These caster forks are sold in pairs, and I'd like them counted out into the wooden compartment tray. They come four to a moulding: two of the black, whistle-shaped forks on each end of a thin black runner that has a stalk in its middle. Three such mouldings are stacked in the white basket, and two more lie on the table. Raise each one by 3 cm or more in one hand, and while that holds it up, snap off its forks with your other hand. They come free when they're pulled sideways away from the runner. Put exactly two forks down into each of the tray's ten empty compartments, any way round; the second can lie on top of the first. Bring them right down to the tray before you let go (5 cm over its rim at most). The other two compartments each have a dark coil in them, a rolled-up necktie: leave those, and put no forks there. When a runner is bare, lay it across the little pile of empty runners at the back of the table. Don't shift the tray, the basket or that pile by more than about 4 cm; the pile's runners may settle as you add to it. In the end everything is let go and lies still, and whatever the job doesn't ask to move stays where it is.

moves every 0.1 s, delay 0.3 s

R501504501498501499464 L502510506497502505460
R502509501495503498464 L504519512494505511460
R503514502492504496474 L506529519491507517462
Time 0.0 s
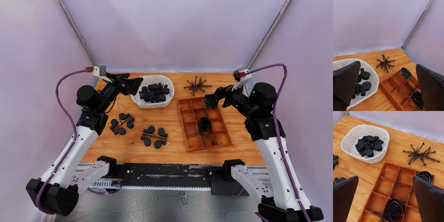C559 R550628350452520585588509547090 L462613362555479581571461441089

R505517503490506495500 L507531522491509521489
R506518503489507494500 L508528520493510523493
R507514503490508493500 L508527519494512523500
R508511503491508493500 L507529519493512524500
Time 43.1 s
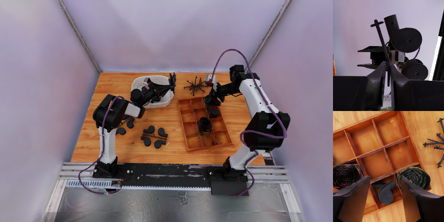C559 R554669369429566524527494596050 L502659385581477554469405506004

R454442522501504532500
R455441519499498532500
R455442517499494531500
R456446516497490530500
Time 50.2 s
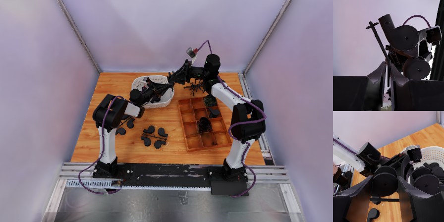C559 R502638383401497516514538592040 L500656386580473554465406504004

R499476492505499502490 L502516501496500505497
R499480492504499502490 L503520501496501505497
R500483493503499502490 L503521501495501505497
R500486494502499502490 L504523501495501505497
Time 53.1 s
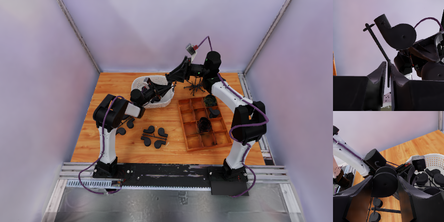C559 R501632381401495515512534593040 L502659385581476553469405505004

R541499478503501491490
R541514475503503487490
R539530475501505484490
R530540476499504484490
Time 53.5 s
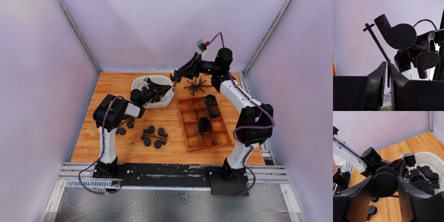C559 R513627382402496519517530594040 L501659385581476553469405505004

R527548475498505483490
R528552476498507482490
R525547478498507484490
R526544477500506484490
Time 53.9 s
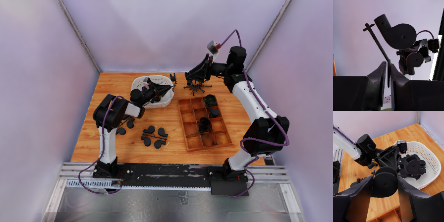C559 R525629377404507526527520594040 L501659385581476553469405505004

R526542476501505483490
R526541477501504484490
R527542476500502483490
R528543475500499482490
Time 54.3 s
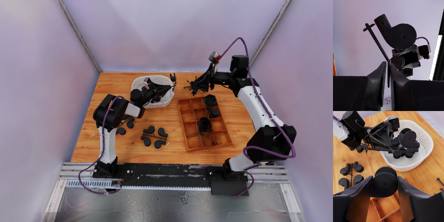C559 R533640372409522535538514591040 L501659385581476553469405505004

R528544474499498482490
R528546472498494482490
R527546470496491482490
R524541471496490485490
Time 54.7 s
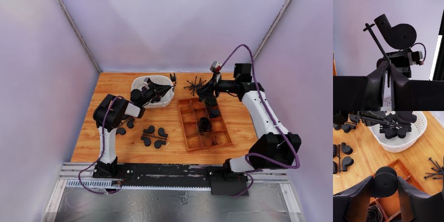C559 R541649367416536540544503590040 L501659385581477553469405505004

R524542470494487485490
R524543470493484485490
R517537475492486488490
R518536476491484488490
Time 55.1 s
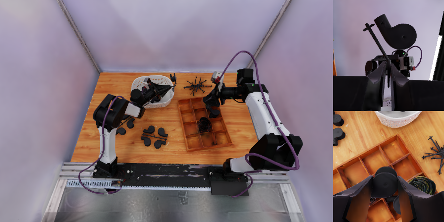C559 R550659361422551537539494592040 L501660385581477553469405506004

R519533475491482488490
R523536474491480486490
R526541471489479485490
R517532474490483490490
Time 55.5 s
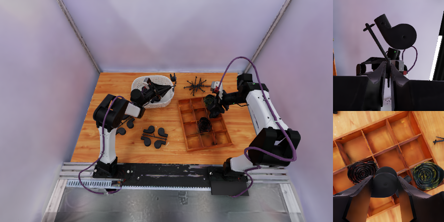C559 R557669355427564524526492596040 L501660385581477553469405506004

R516532475491484491490
R516533475491485492490
R515534476490487492490
R511538475489490495490
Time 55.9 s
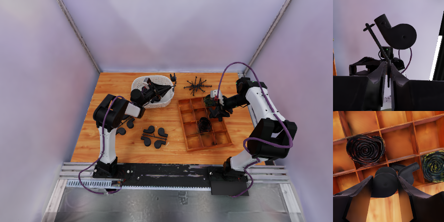C559 R565678351436576510508494600040 L501660385581477553469405506004

R506537477489493497490
R502534479490495500490
R501529485492497501490
R500526488493498501490
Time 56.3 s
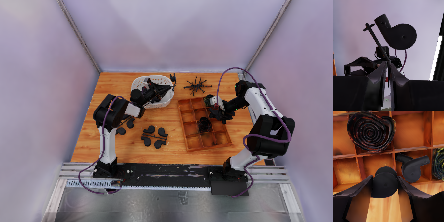C559 R570685347444583501495495600040 L501660385581477553469405506004

R499523489493499502490
R498521488493499502490
R498521487493499503490
R497520487493500503490
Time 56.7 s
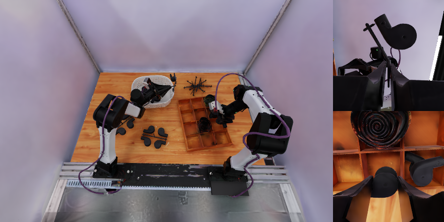C559 R571691345447585497491498600040 L501660385581477553469405506004

R497520486493500503490
R497517487493500503490
R496515487492501504490
R495512488492501504490
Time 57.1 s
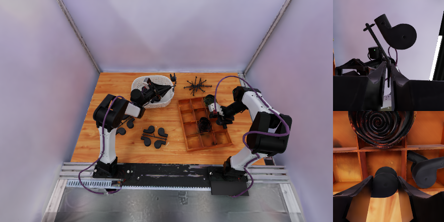C559 R572694345449586496489498599040 L501660385581477553469405506004

R495511488492501504490
R495511487492501504490
R494510488492501504490
R494509488493501504490
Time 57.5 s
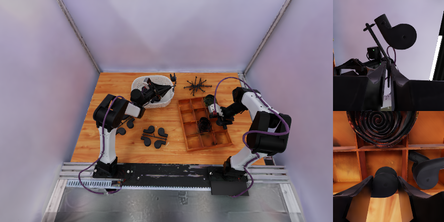C559 R573695345449586496488498599040 L501660385581477553469405506004

R495505490495501504490
R495504491496501504490
R495504491496501503490
R495504491496501503490
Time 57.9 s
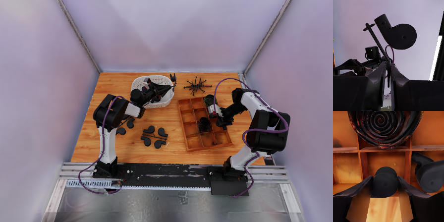C559 R572697344449586494488500599040 L501660385581477553469405506004

R495504491496500503490
R495504491496500503490
R493503493496500502490
R491502495496500502490
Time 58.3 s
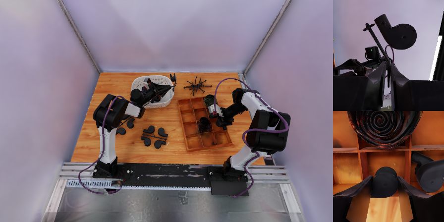C559 R573697344448585494489500599040 L501660385581477553469405506004

R489501496495500502490
R488500498496501502490
R487499500496501502490
R487499500496501502490
R488499500497500502490
R490498500497500502490
R491498500498500502490
R491498501498500502490
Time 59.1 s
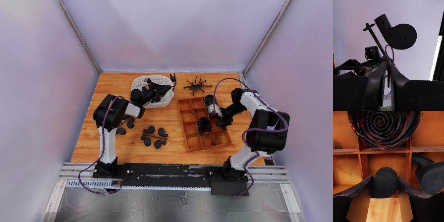C559 R572697344448585493490502599040 L501660385581477553469405506004

R492498501
R493498501
R495497501
R497497501
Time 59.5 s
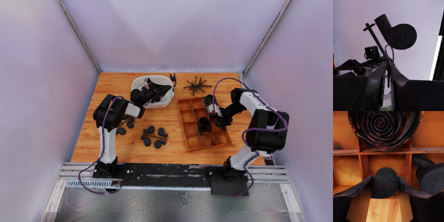C559 R571697343448585492489503599040 L501660385581477553469405506004

R498497502
R499497502
R501497501
R501498501
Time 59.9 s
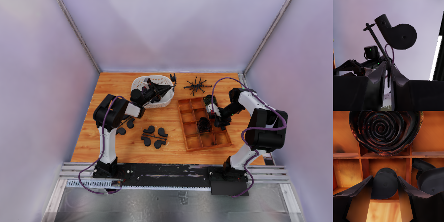C559 R569697343447584490489505599040 L501660385581477553469405506004

R502498501
R502498501
R503498504
R503498507
R504499509
R503501506
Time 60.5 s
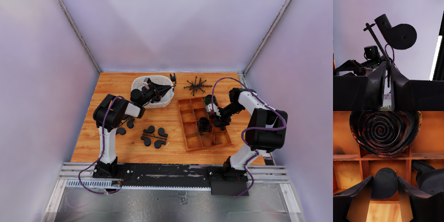C559 R569697343446584490489505599040 L501660385581477553469405506004

R502503502
R502502500
R501501500
R502501500
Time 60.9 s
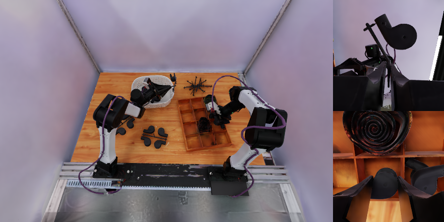C559 R569696346446584491489503599040 L501660385581477553469405506004

R501502500
R502502500
R501502500
hold
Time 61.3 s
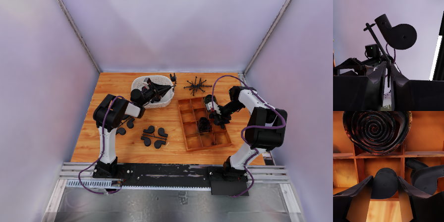C559 R569696346446584491489504599040 L502660385581477553469405506004

hold
hold
R502511501
R503522501
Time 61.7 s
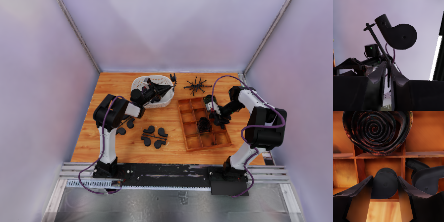C559 R569697346446584490489504599040 L502660385581477553469405506004

R503521501500500500514
R503518500501500500510
R503510500502500500510
R503506501
R502505501
R502505501
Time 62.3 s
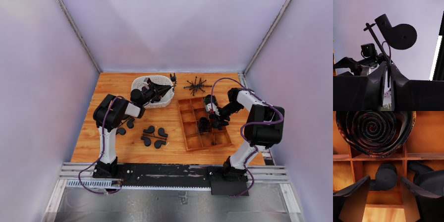C559 R569701346446583489489506599050 L502660385581477553469405506004

R502487502
R501467503
R492449511502506505500
R484434518503512509500
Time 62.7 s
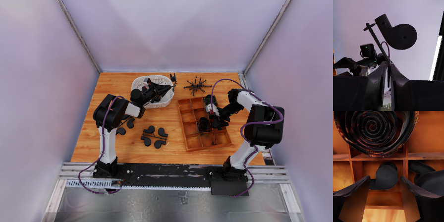C559 R569702346446583489489506599050 L502660385581477553469405506004

R475435523503518514517
R469441521501522518517
R465451520499523521513
R463455522499524522500
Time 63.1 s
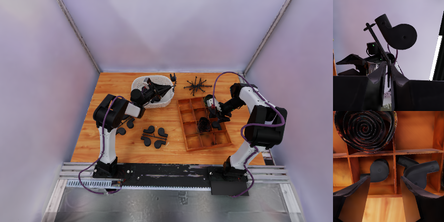C559 R569692351443582496493501600052 L502660385581477553469405506004

R462455528501524522500
R461452534504524522500
R459449538505523523500
R459448540504522525500
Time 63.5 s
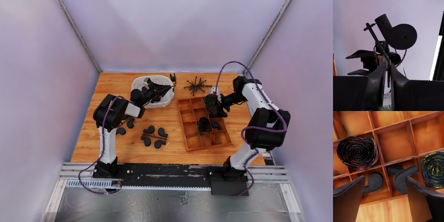C559 R563682357432573508515503599066 L502660385581477553469405506004

R456448542502519527500
R455448543499516529500
R453446544497512530500
R452443545496508531500
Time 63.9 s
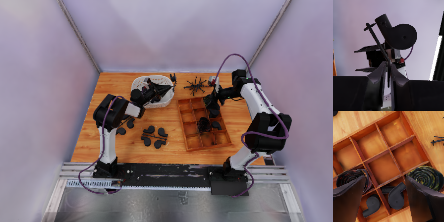C559 R553672367424560526536505593066 L502660385581477553469405506004

R453443547495502531500
R453444547494497531500
R454446543493493531500
R454446539493491530500
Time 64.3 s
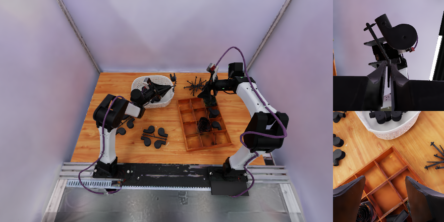C559 R542661379416541536546519587066 L502660385581477553469405506004

R455449532494490527500
R459452526496491524500
R464456519498492520500
R471461513500493516500
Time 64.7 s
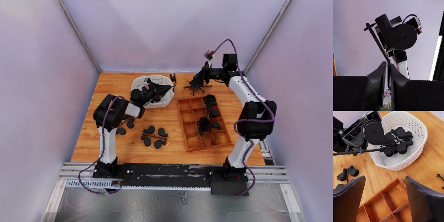C559 R531652393407520531537538585066 L502660385581477553469405506004

R474468509502495512500
R476473506503496509500
R477479504504497506500
R479482504504498505500
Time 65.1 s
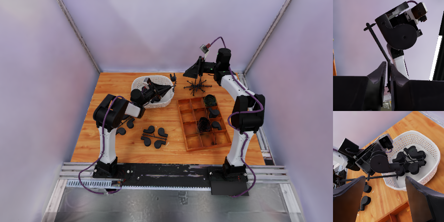C559 R522646399403505525524550583066 L502660385581477553469405506004

R481485504504499504500
R483486504503499504500
R483487505503500504500
R483487505503500504500
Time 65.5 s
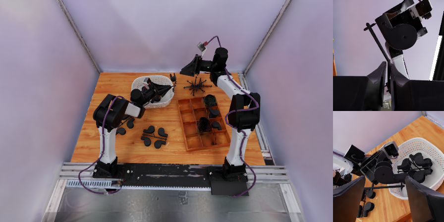C559 R517644400402500522519551584066 L502660385581477553469405506004

R485487504504500503500
R488487505504501503500
R491486505504501503500
R492487505504502502500
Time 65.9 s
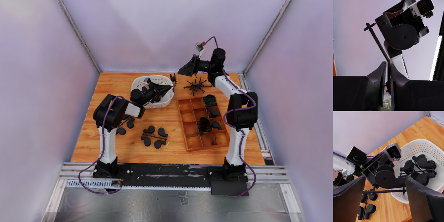C559 R514644400402498520516553583066 L502660385581477553469405506004

R492487505504502502500
R492488505504502502500
R493489504504502502500
R495494503502502501500
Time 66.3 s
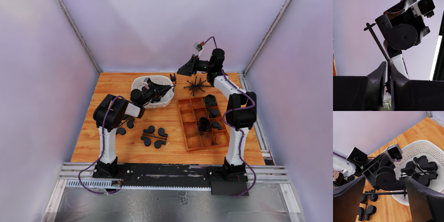C559 R513644400402497519515553584066 L502660385581477553469405506004

R499498503
R501500503
R501500502
hold
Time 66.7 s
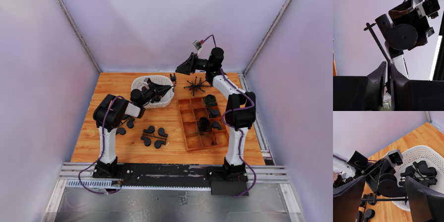C559 R511641401402495520515550585066 L502660385581477553469405506004

R501502500
R501502500
R501502500
hold
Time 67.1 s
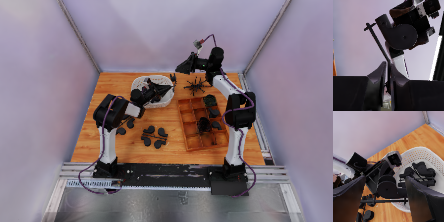C559 R511640402402495521516550585066 L502660385581477553469405506004

hold
hold
hold
hold
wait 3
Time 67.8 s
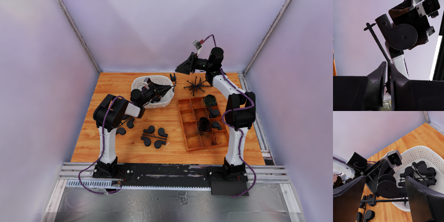C559 R511641401402495521516551585066 L502660385581477553469405506004

R495506494502498498500
R492513490504496497500
R492513489504496497500
R490516487502496497500
R490519486501497498500
R491519487
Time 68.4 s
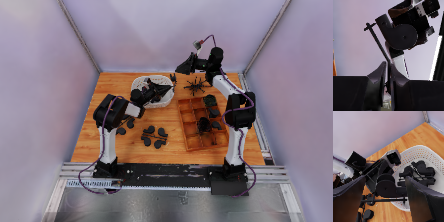C559 R511642401402496521516549586066 L502660386581477553469405506004

R493515488
R494508490503499500500
R495504491504499500500
R495503491505500500500
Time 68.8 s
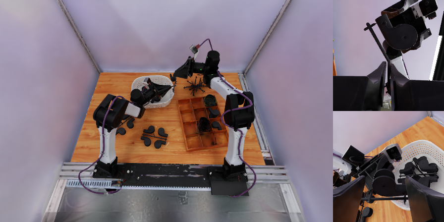C559 R508648399402498519515550585066 L502660386581477553469405506004

R496502494505500500500
R496502496505500500500
R497498496505500500500
R497498496504500500500
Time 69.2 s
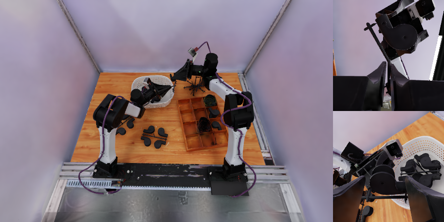C559 R507651398402499518515551585066 L502660386581477553469405506004

R498498496504500501500
R498498496504500501500
R498498496503500501500
R498500496
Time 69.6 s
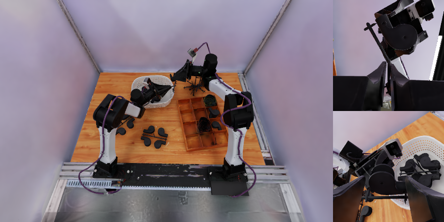C559 R506651398402499518515550585066 L502660386581477553469405506004

R498499496
R499497497
R499497497
R499497497
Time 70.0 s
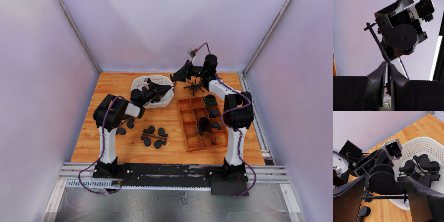C559 R506652398402498518515548587066 L502660386581477553469405506004

R499497497
R499497497
R499497497
R499497497
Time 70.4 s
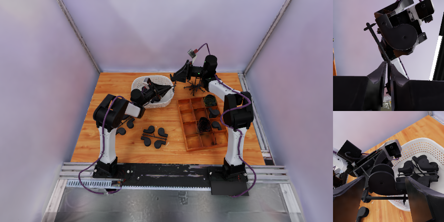C559 R506652398402497518515547587066 L502660386581477553469405506004

R500497497
R500497497
R500497497
R501498498
hold
R502499500
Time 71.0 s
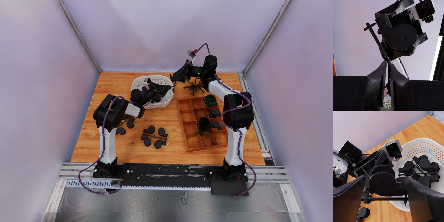C559 R506651397402497518515548587066 L502660386581477553469405506004

R502499501
R502500501
hold
hold
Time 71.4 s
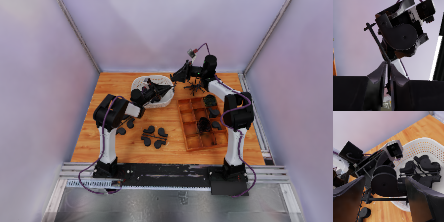C559 R506651397402498518515548586066 L502660386581477553469405506004

hold
R501499500501500500460
R500500500501500500460
R500500500501500500460
R500500500501500500460
R500500500501500500460
R500500500501500500460
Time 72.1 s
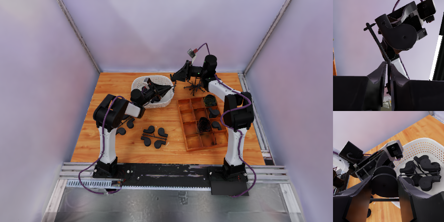C559 R506651397402498518515548587040 L502660385582477553469405506004

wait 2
R497487516506500501490
R494474532512500502490
R492466542515500503490
R492468547516501503490 L501507499497501502497
R498480542512505503490 L505515492494505504497
